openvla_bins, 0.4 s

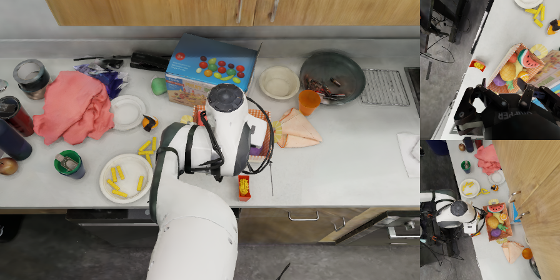R 58 25 958, 8 31 95, -48 -82 31, 88. Camera 1073, 0 -46 -89

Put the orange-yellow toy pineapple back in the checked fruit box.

128 128 129 129 128 128 255
